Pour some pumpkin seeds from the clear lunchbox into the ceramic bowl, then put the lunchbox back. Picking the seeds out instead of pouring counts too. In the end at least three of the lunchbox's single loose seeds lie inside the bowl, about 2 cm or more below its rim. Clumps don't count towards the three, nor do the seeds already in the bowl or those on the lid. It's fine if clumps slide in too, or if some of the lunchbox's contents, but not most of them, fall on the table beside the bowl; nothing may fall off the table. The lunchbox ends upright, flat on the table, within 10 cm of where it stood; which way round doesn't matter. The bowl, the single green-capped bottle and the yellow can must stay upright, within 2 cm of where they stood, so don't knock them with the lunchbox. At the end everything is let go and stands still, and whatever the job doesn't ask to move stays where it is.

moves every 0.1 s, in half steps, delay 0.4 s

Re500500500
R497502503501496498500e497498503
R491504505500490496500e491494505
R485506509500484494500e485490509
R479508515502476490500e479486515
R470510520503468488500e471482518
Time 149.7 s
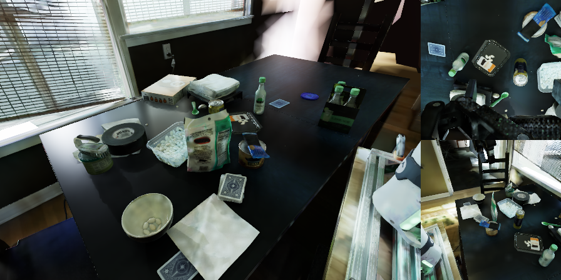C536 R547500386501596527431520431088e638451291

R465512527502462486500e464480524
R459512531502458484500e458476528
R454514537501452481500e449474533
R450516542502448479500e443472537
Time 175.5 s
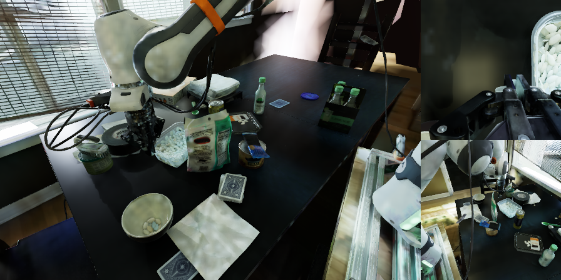C536 R453596365501600499564500577010e561479369

R504470406500522504490
R504472424502518505490
R503474421501516507490
R502474416501514507490
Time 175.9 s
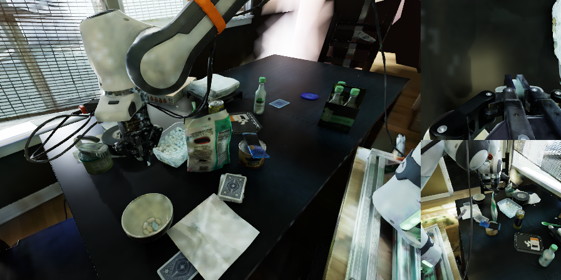C536 R454596354502600499571499570010e559477365

R504476406501514507490
R503476425501512507490
R507486425501508507490
R512496425501506507490
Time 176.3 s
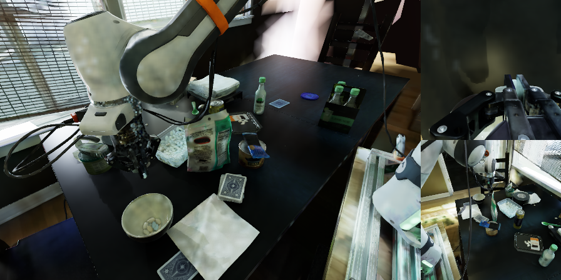C536 R454596342503600500577498564010e557476361

R516506420501504507490
R522528436501502507490
R527546457502502510490
R519534480502500510490
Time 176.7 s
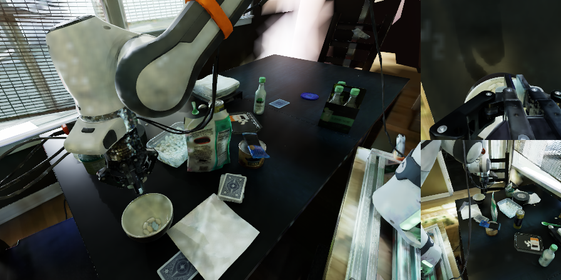C536 R455597330503600500580498560010e555475357

R509534493502500510490
R499530497501500509490
R491518496501500509514
R488508493501500509512
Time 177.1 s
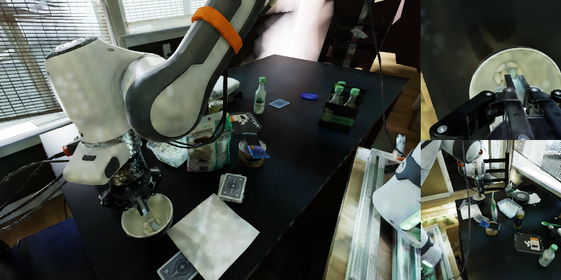C536 R460603320504600499581497559010e553475354

R486496492501500509512
R483488493500500511500
R481462494502500512500
R483438495502500510500
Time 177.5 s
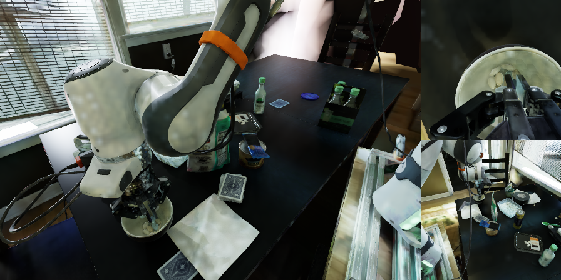C536 R462609321504600500581497559014e552477355

R489412500503500508500
R494390498
R504374500501500503540
R516368504501500498540
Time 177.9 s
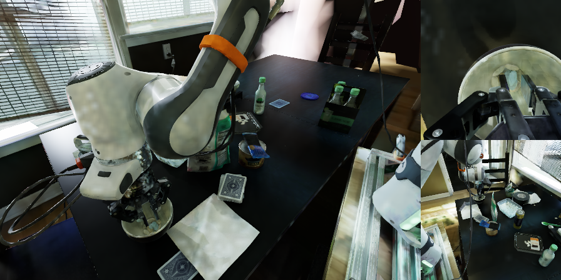C536 R461610320503600499581499559022e552477355

R522400505501498498540
R524434506501496498540
R525466502501494498540
R524482499500494496537
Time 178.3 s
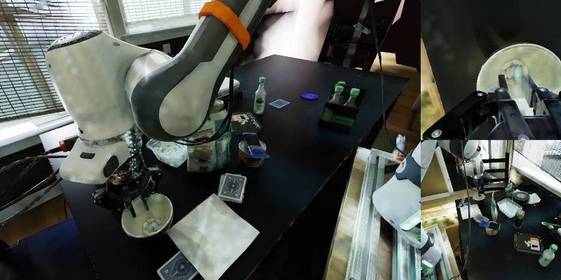C536 R457597319499600499582501557029e555472353

R522486498497494497529
R517484501497496497520
R514482502499496497512
R510484502
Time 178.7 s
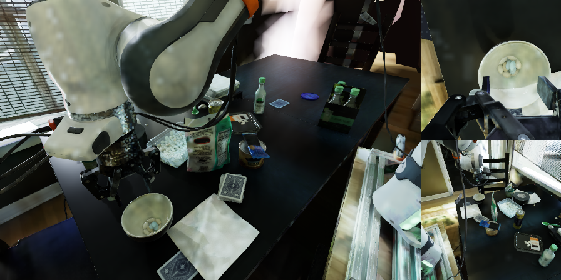C536 R458589320498600501582501557063e559467351

R506488500
R503494499
hold
hold
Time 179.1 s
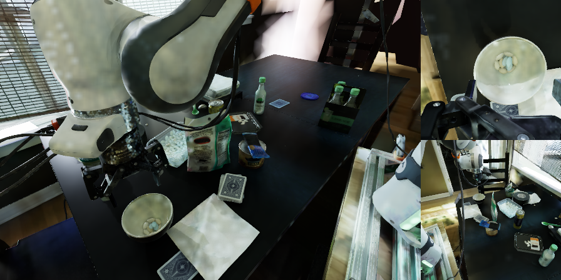C536 R460588320500600499581501558088e560466351

R498504499
R498504499
R496504498
R496504498
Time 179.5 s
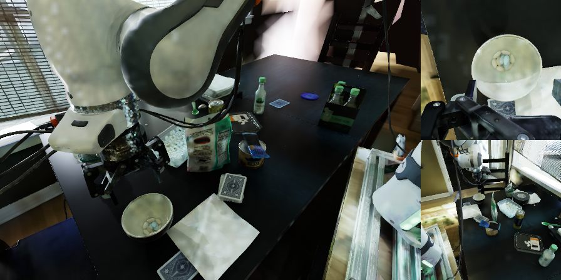C536 R461586320500600500581500559088e561464350

R496504498
R496504498
R496504498
R496504498
R496504498
R496502500
R496502500
R495500502
R495500502
R495498502
R496498500
hold
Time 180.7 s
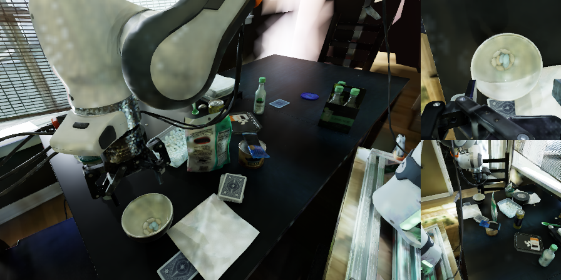C536 R461587319501600500581500559088e561464350

hold
hold
hold
hold
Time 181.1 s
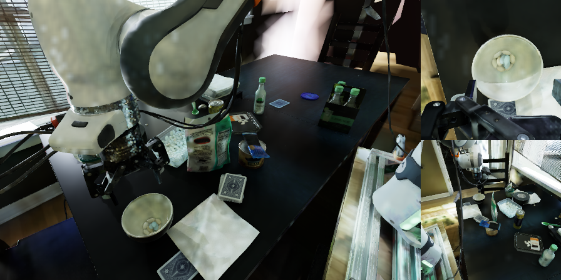C536 R460587320500600500581500559088e561465350

done
